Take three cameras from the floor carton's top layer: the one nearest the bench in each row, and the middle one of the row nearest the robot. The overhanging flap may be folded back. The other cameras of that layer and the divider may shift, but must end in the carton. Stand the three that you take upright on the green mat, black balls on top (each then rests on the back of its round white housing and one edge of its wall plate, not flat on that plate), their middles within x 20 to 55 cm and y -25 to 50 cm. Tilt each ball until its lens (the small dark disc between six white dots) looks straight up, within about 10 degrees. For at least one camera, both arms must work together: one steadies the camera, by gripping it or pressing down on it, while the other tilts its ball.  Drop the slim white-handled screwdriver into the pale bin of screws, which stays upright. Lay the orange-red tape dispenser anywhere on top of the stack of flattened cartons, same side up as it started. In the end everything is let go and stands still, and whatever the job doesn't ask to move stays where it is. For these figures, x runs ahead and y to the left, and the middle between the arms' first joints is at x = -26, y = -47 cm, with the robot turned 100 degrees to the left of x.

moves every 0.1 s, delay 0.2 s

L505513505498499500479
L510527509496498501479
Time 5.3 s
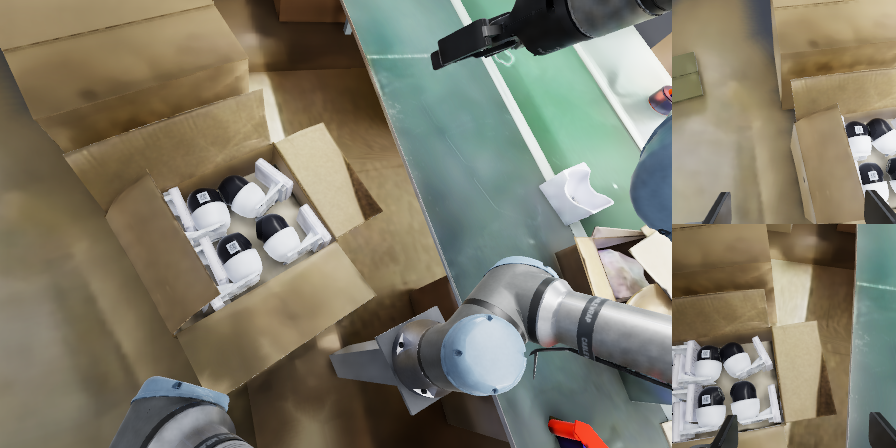C565 R555579349479587544590500543087 L405580276480587544590499544087

L519550517493497502479
L527570524490496502490
L533586530488495503490
L538595533487495503500
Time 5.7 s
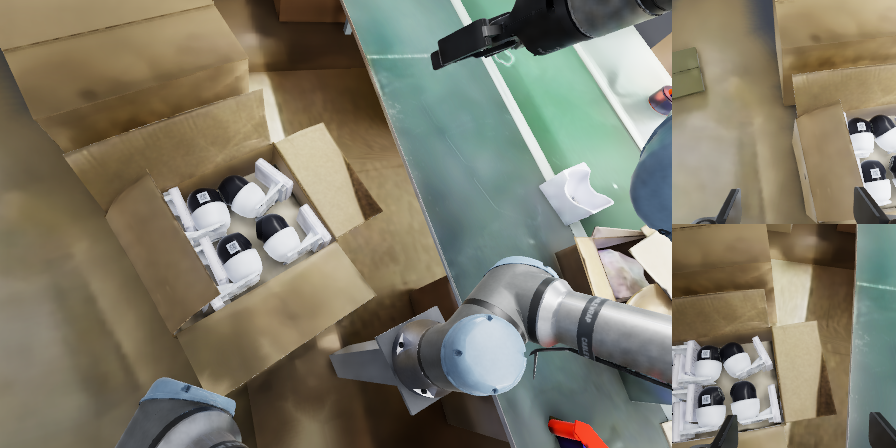C565 R555579349479587544590500543087 L409590280478589539589502545066

L540601535486494504500
L542603536485494504500
L543605536485494504500
L543605536485494504500
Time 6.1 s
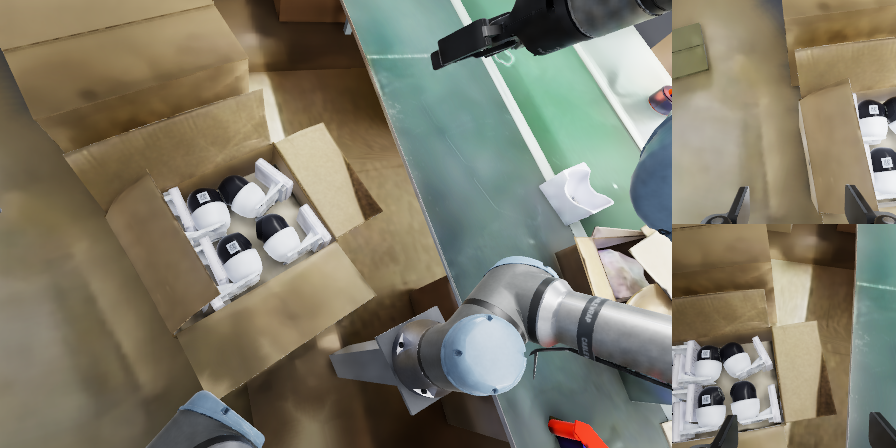C565 R555579349479587544590500543087 L417613288475593527587509549066

L543605535485494504500
L543605535485494504500
L543606535485494504500
L544606535485494504500
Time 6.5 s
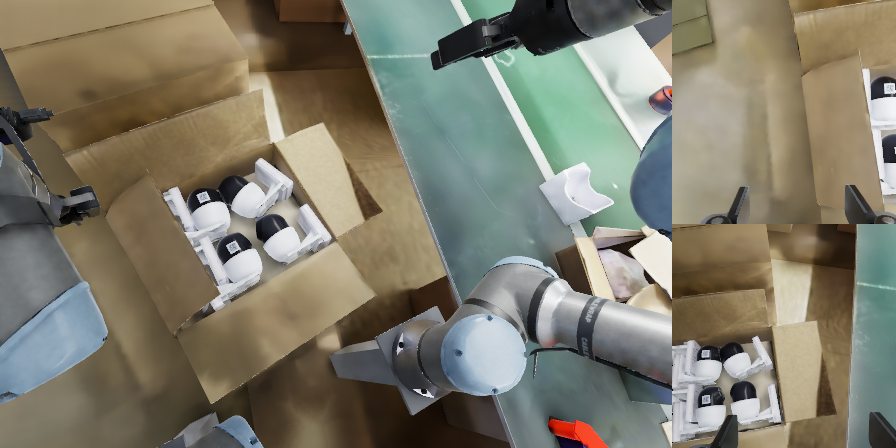C565 R555579349479587544590500543087 L427638297471595514584518552066

L544606535485494504500
L543606535485494504500
R497513503497500499460 L543605535485494504500
R494527505495499497460 L543606535485495504500
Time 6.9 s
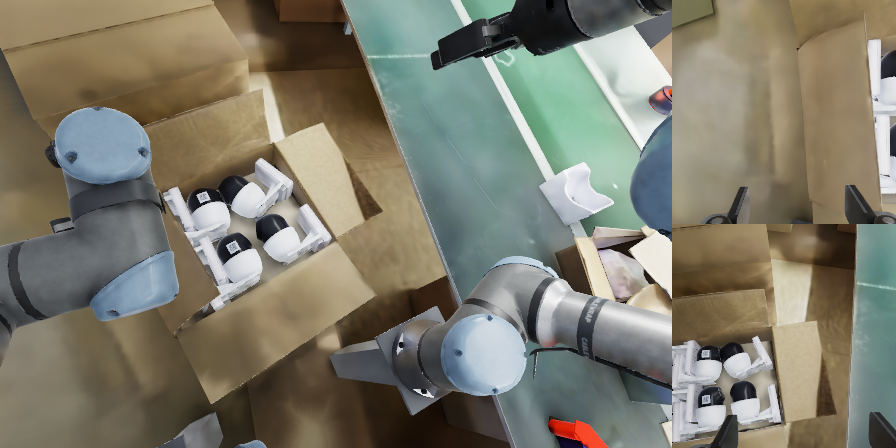C565 R555579349479587544590500543087 L436661305468595502581526553066

R488551510490498494460 L543606535485495504500
R484572514487497492490 L542607535485495504500
R480588517483497490466 L537605532486495504500
R478599519481496489482 L532603527487495503500
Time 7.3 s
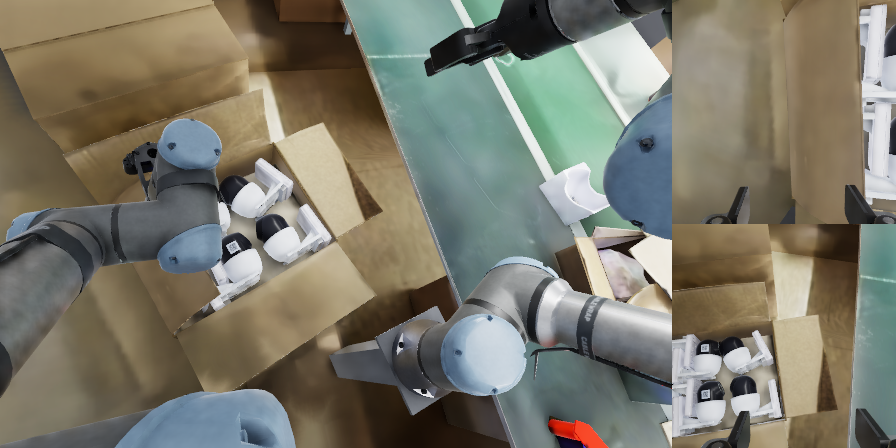C565 R553586350481590539590499544058 L446686314466593488578535552066

R477604520480496489493 L521595517490496503500
R477607520479496489492 L510586509492497502500
R477609520479496488500 L498578499495498501500
R477610520479496488500 L489572493497499501500
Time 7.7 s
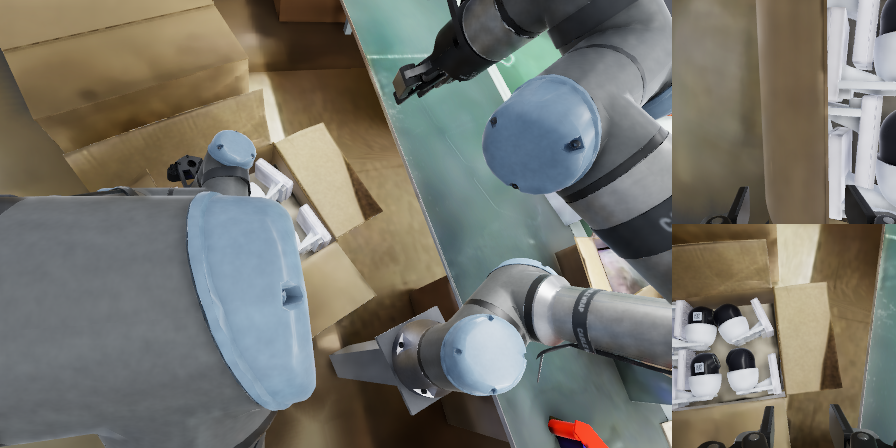C565 R547610355489596524588498547039 L453709320464591478575542551066

R476610520479496488500 L482564488499499500500
R476610520479496488500 L476559484500499499500
R476610520479496488500 L466529477504499493500
R476609521479496488500 L458501470508500488500
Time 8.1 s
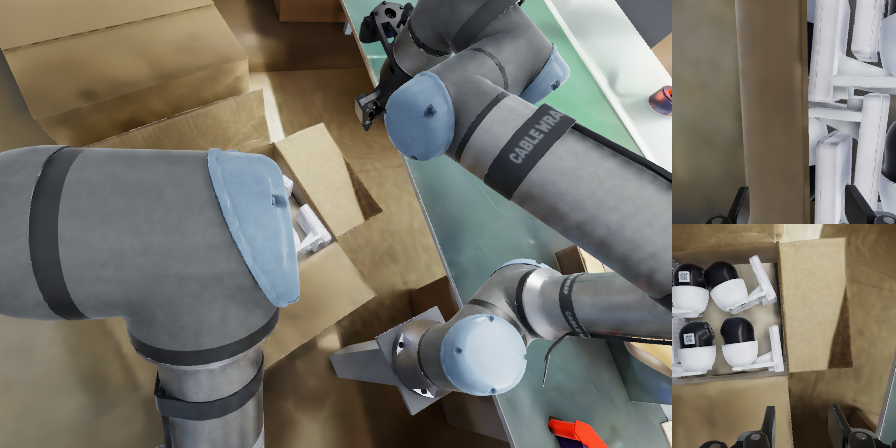C565 R541636360499600507586498551040 L450726318464590475574544551066

R476609521479496488500 L449480464512500483500
R476609521479496488500 L442466460515500480500
R476609521479496489500 L436466456516500478500
R476609521479496489500 L432470453517500477500
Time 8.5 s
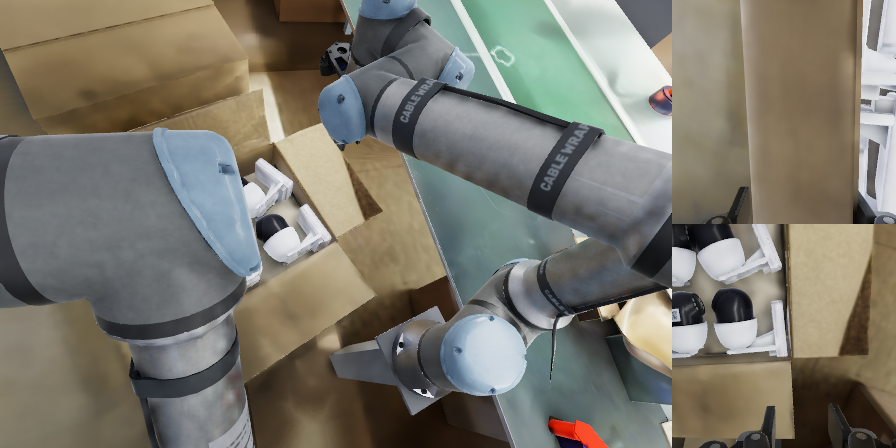C565 R535662365509599489584498554040 L440727311474595481578532554066

R476609521479496488500 L429481451517500477500
R476610520479496488500 L427490450517500477500
R477610520479496488500 L428502450517500477500
R478610519480496488500 L428511451517500478500
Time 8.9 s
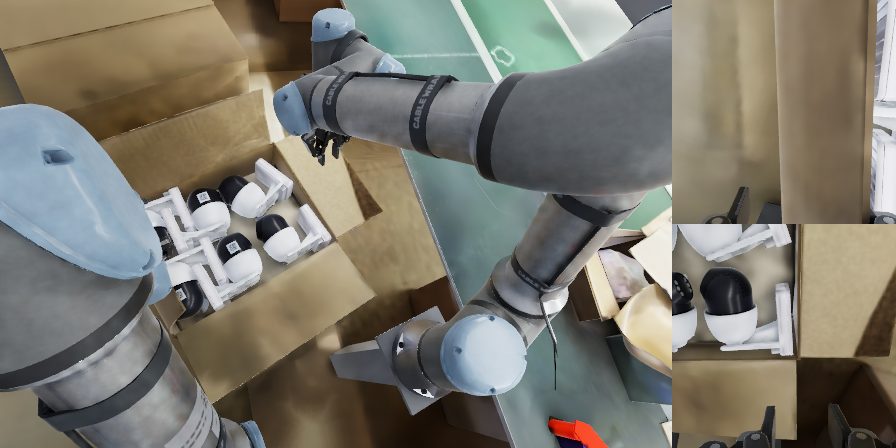C565 R528691371520594471582500557040 L421721298496600495582506557066

R483612513482497490500 L443488461514500483500
R487613508485497492500 L458462471511500487500
R495611499489498494500 L475434482507500492500
R501608493493499496500 L486412490504500496500
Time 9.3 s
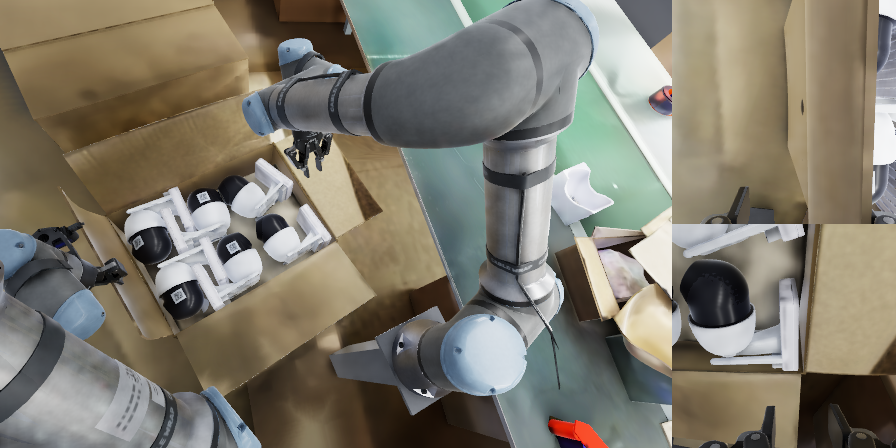C565 R524714375528587459581501559040 L407721288510599506581488557066

R505593490496499498500 L494414495502500498500
R506578489 L498422497
R505553491 L499445499
R503533494 L500465499
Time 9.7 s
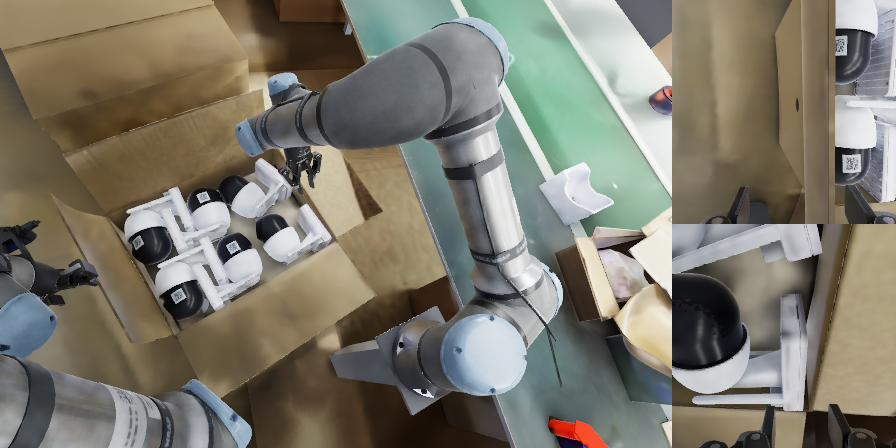C565 R524740373532583454580502560040 L404699286514599509581483556066

R502518497 L500481500
R501509498 L500490500
R500505499 L500495500
R500503500 L499497500
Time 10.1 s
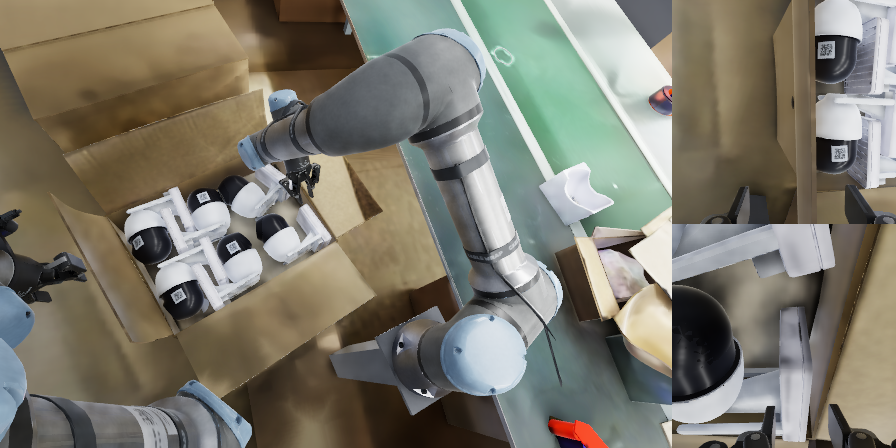C565 R525746372532583454580502560040 L404693286514599509581483556066

hold
hold
hold
hold
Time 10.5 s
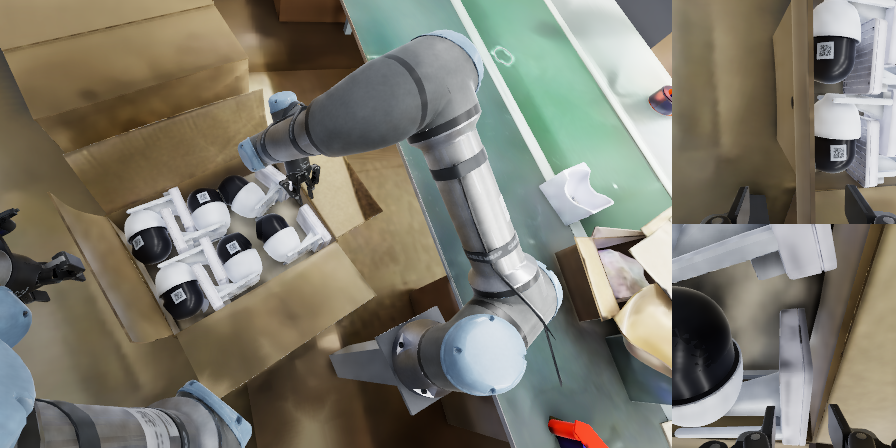C565 R525747372532583454580503560040 L404692286514599510581483556066

hold
R505505491500500500495
R511511483500500500495
R515516476499500500495
R517519473
R515517477
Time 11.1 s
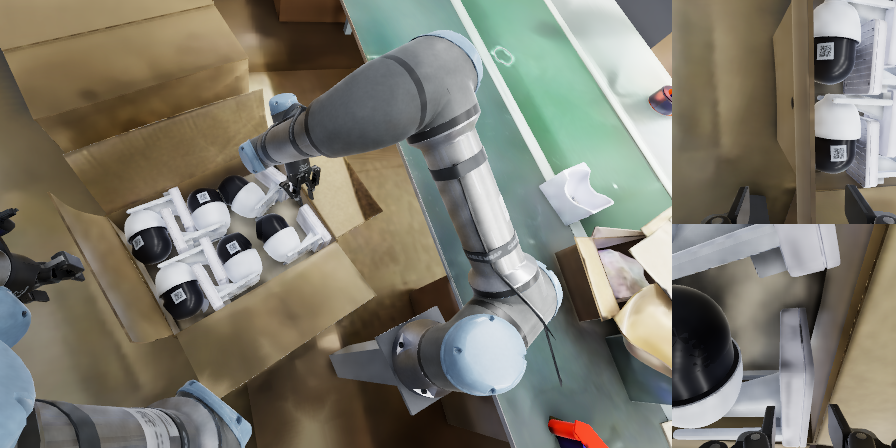C565 R527749369532583454580503560035 L404692286514599510581483556066

R513516481
R510514486
R508513489
R507513491
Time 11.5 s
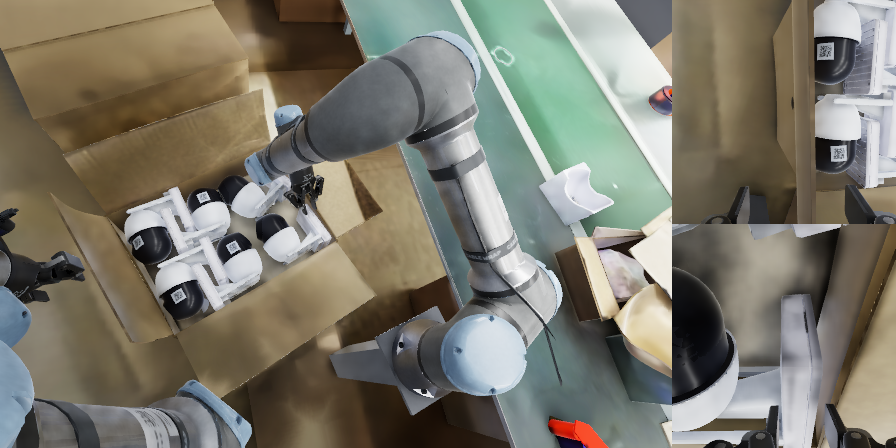C565 R530752365532583454580503560035 L404692286514599510581483556066

R506512491
R502509492
R499506492
R496504492
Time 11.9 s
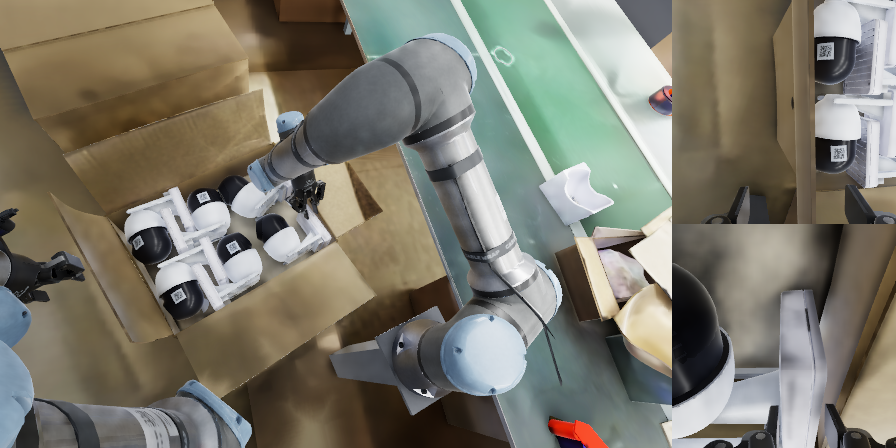C565 R531755363532583454580503560035 L404692286514599510581483556066

R494502492
R495504494
R497506496
R498512497
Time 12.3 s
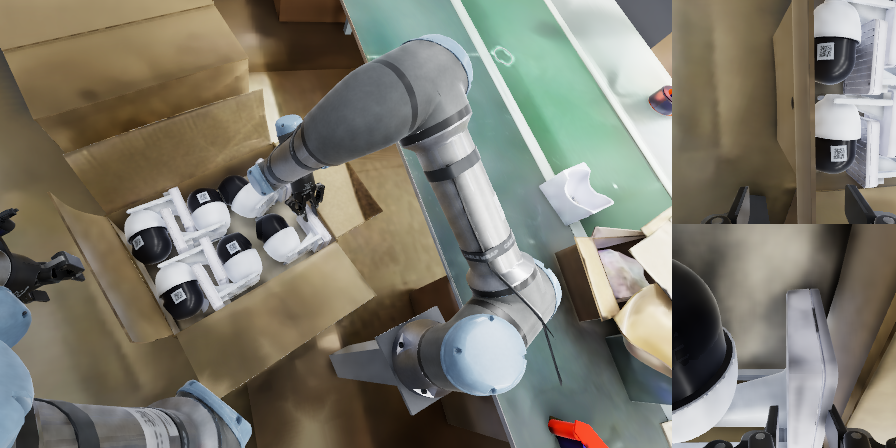C565 R530756361532583454580503560035 L404692286514599510581483556066

R499517498
R500521500
R500523500
R500518500
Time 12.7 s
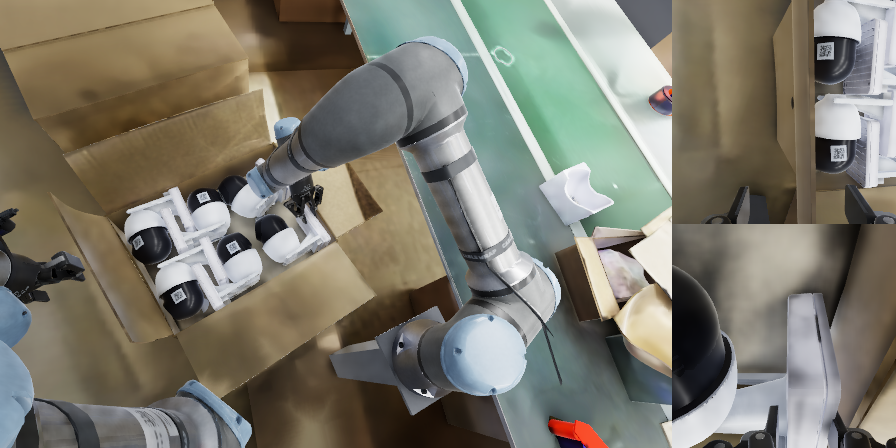C565 R530759360532583454580503560035 L404692286514599510581483556066

R500513500
R500507500500500499464
R500504499500500499464
R500502500500500499464
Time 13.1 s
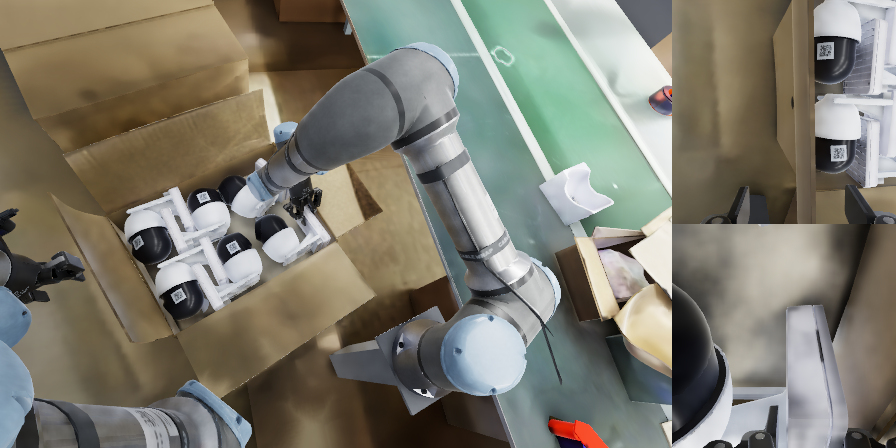C565 R530763361532583454580503560035 L404692286514599510581483556066

hold
R500500499500500500475
R501500499500500500475
R501500499500500500475
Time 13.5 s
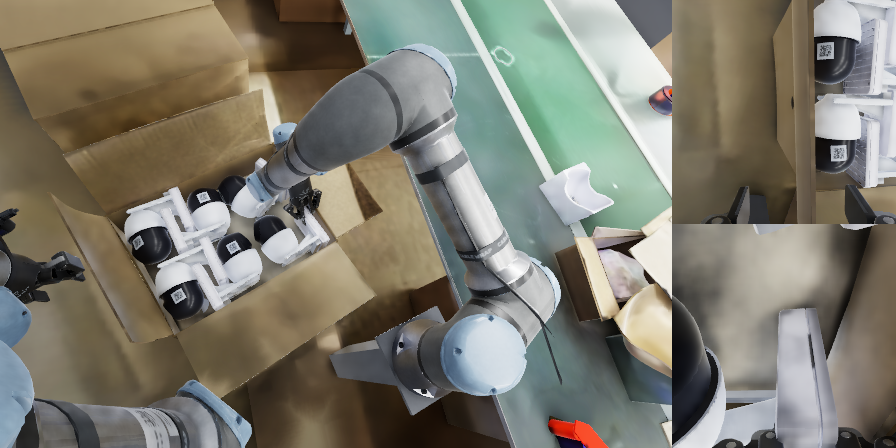C565 R530764361532583454580502560025 L404692286514599510581483556066

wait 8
R500494499
R500489499
R500478499
R500469500
R499452502
R499439502
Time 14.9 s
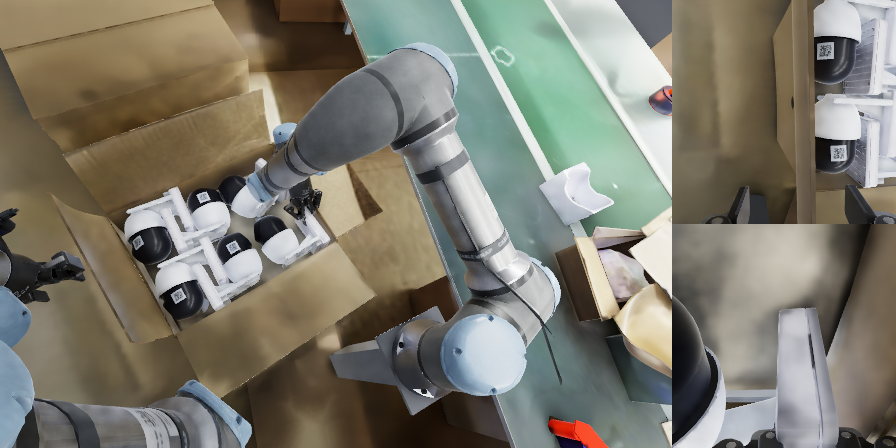C565 R530760360533582454580502560025 L404692286514599510581483556066

R499422501
R500410501
R501401501501501501490
R502396501502501501490
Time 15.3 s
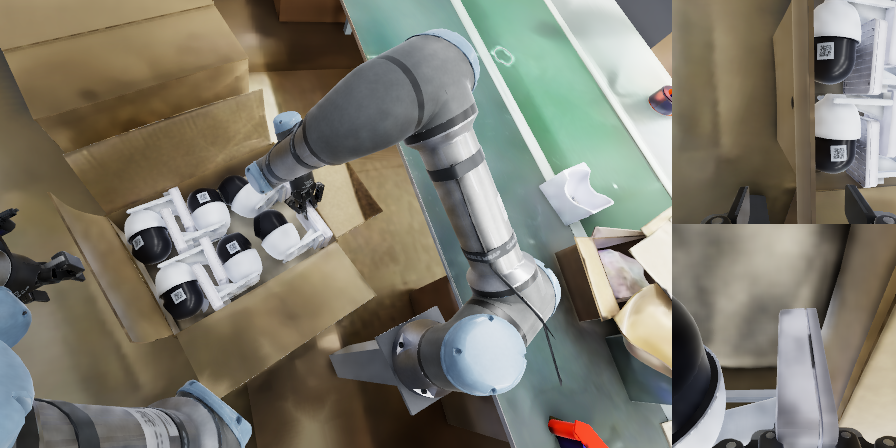C565 R530746360533582454580502560025 L404692286514599510581483556066

R505392503506503501490
R508389504510504502490
R513386507516506502490
R516384508521507503490
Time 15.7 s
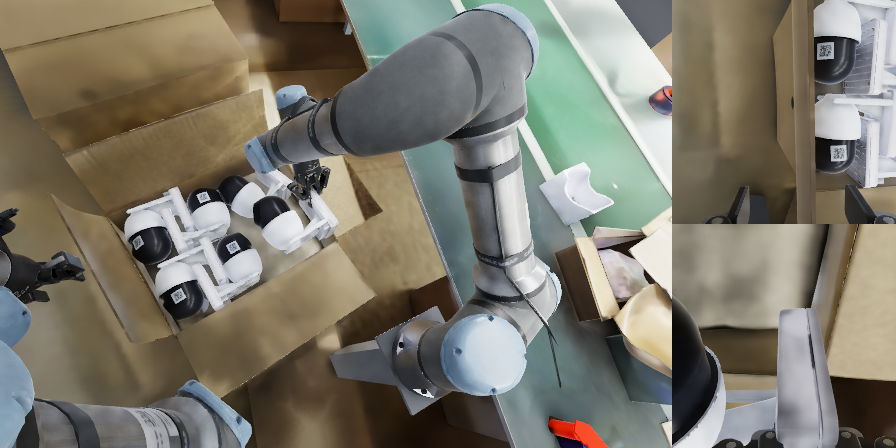C565 R530718361531585457581501559025 L404692286514599510581483556066

R519383510524508504490
R521383510526509504490
R521383511528509504490
R522383511528510504490
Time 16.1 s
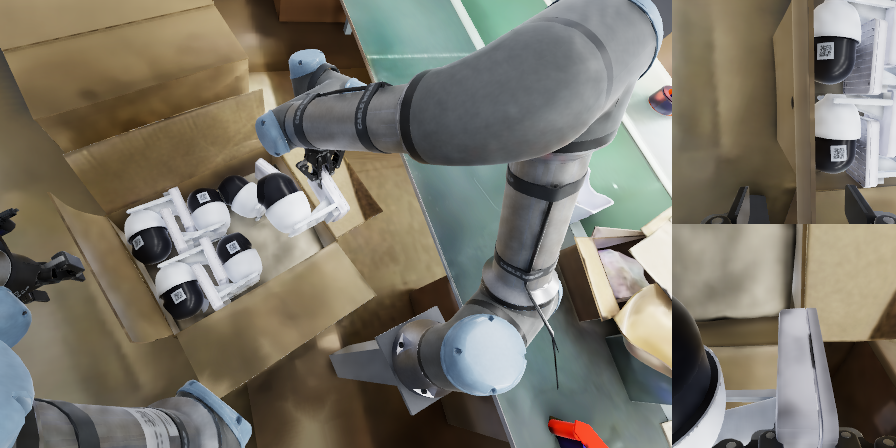C565 R534694363527591469584494554025 L404692286514599510581483556066

R528385514530510504490
R535388516531511505490
R550399523533511505490
R564410530535512505490
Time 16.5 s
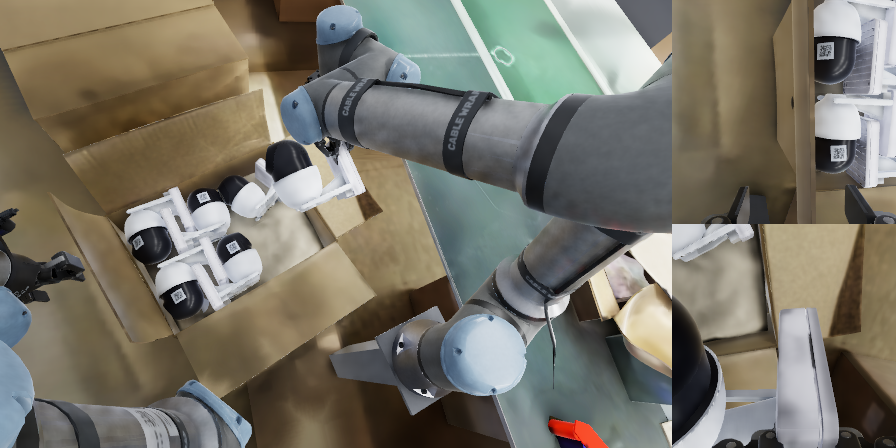C565 R539667366522597489588485545025 L404692286514599510581483556066

R580431538535512505490
R592449543535512505490
R600467546533512505490
R606480548532511505490
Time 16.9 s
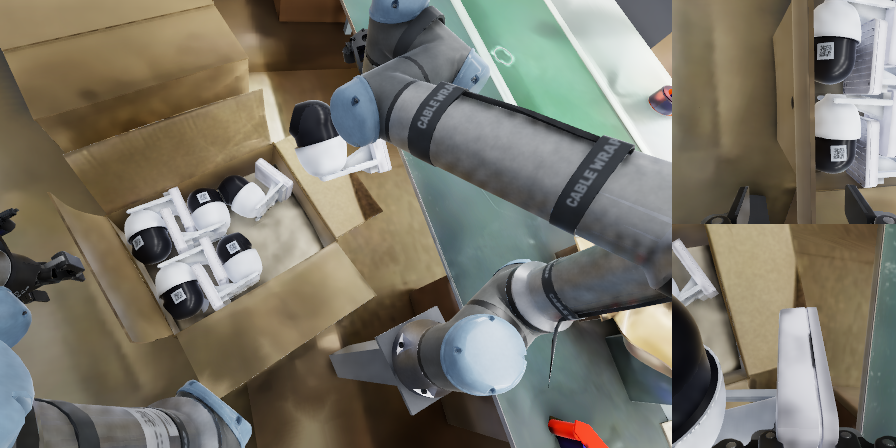C565 R554647374518597515592478531025 L404692286514599510581483556066

R609489549531511505490
R610494549531511504490
R611496549531511504490
R612498549531511503490
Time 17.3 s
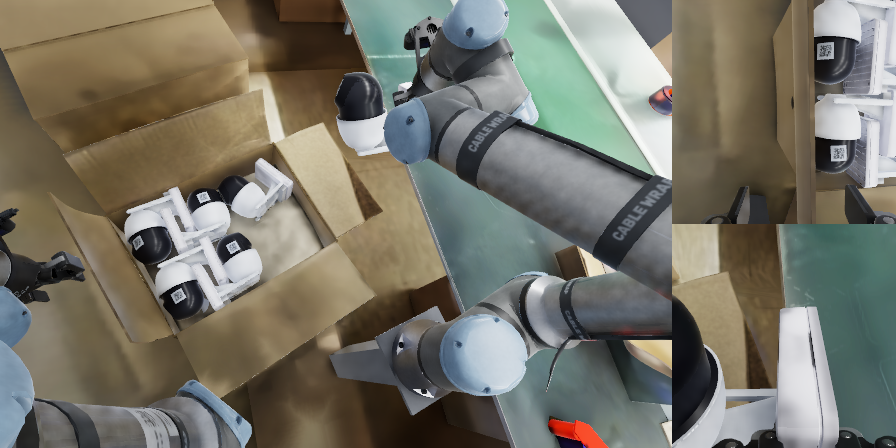C565 R582643388516590541596476514025 L404692286514599510581483556066

R612498548530511503490
R612498548530511503490
R612499547530510503490
R612499547530510504490
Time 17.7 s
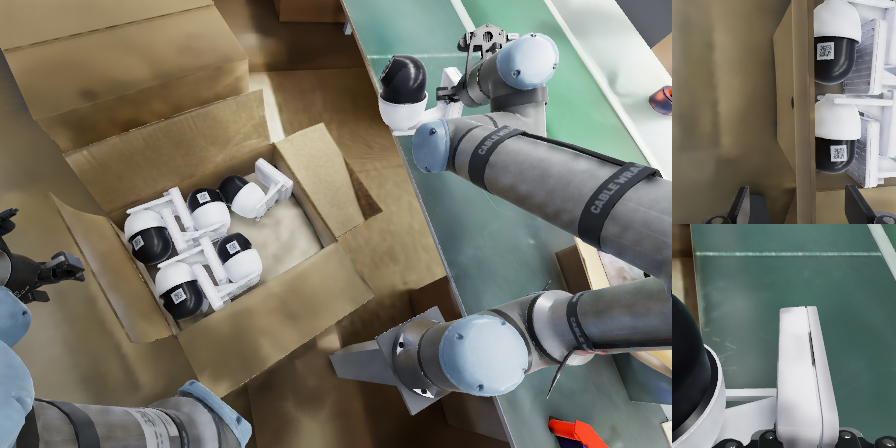C565 R604643399517579558597477502025 L404692286514599510581483556066

R607502544527509503490
R600504542525508503490
R592509538521507502490
R585512535518506502490
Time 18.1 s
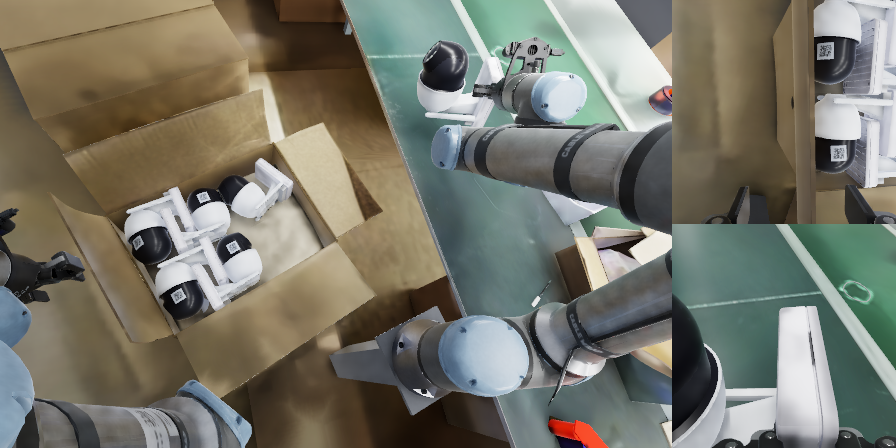C565 R630644411520565573598482489025 L404692286514599510581483556066

R580516533515505501490
R576519532513505501490
R566518527510504501490
R556516523508503501490
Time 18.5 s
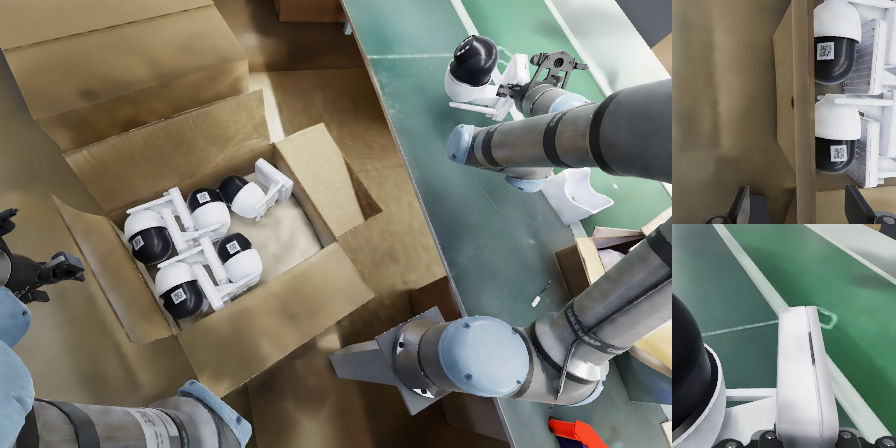C565 R652648421523553581597486481025 L404692286514599510581483556066

R540510516506502500490
R526505510504501500490
R515502505
R508499502
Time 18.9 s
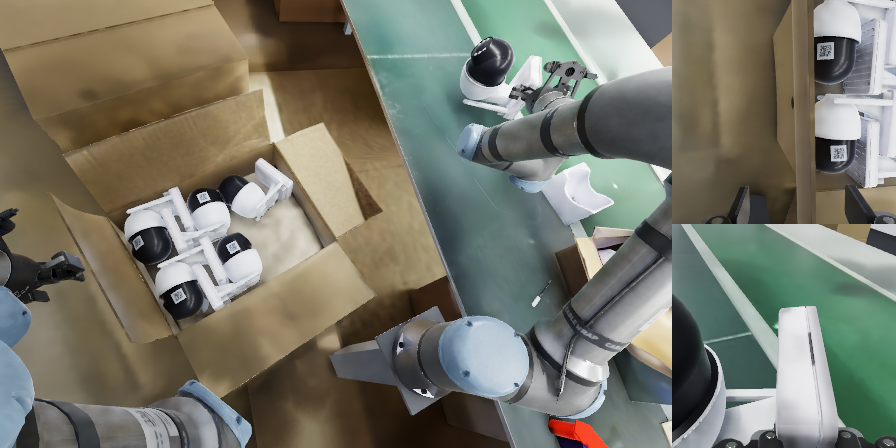C565 R662652425524549584597488479025 L404692286514599510581483556066

R505498501
R503497500
R502497500
R501498500
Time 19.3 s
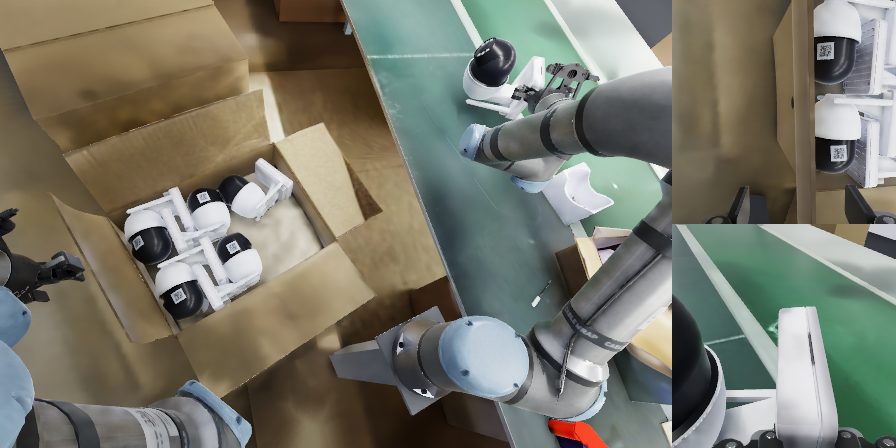C565 R663652426524549584597488479025 L404692286514599510581483556066

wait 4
R499506499498500499490
R498511499496501498490
R497516499495501498490
R496520499495501497490
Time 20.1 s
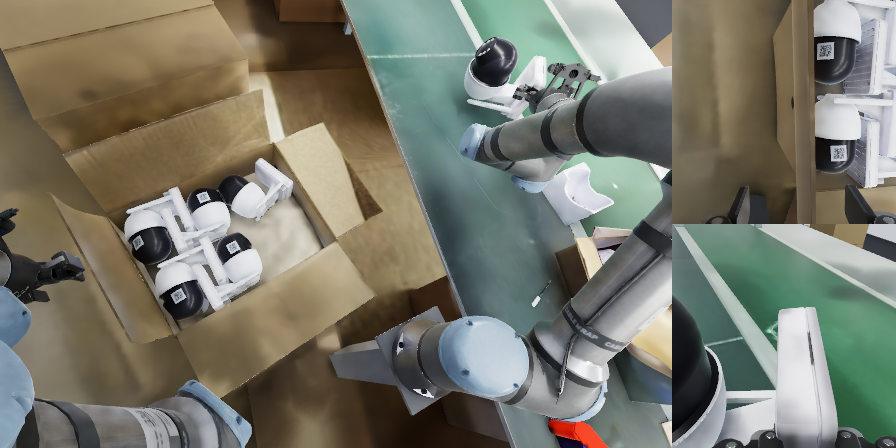C565 R664652426525549584597487478025 L404692286514599510581483556066

R497520499496500498490
R498518499497500499490
R498516499 L508502511499499500477
R499514500 L516504522499498500477
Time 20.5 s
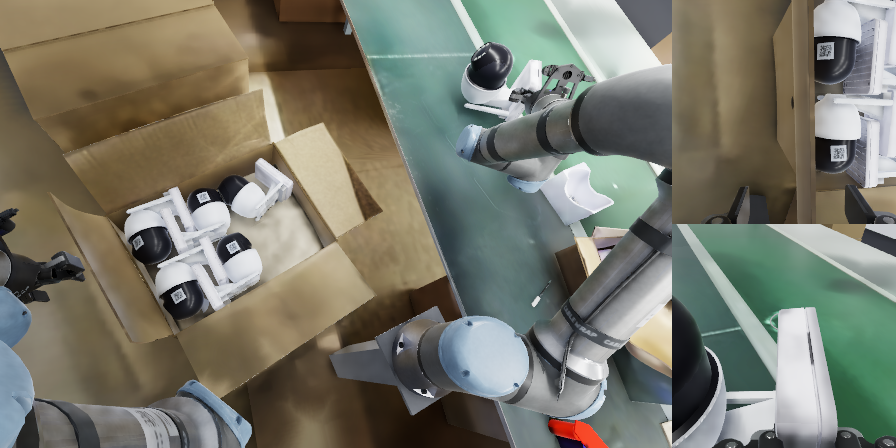C565 R663656425527551582596485478025 L404692286514599510581483556066

R499511500 L531508543498497500477
R499509500 L542512559497495500490
R499505499499500500523 L553514573496494500488
R498503499499500500523 L559516581495494501500
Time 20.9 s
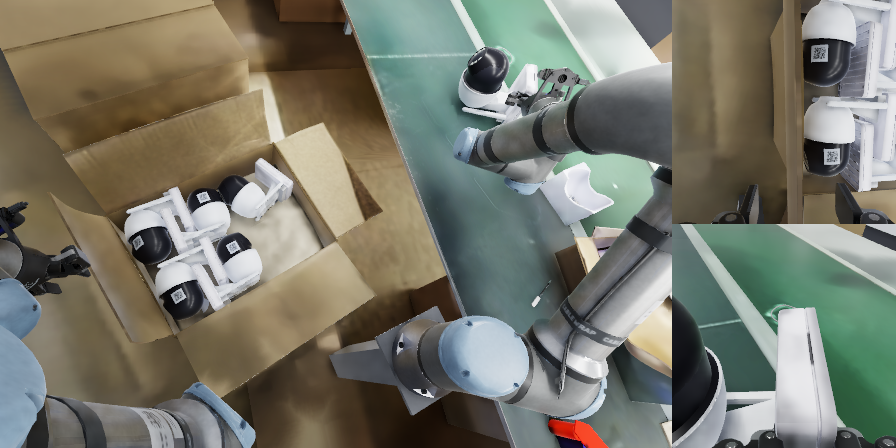C565 R663658425527551582596484478025 L408693292514599509580484558043

R495493489500500500523 L563517586495493501500
R492484479500500500523 L565518588495493501500
R488472467500500500518 L567518589495493501500
R485464457 L568518589495493500500
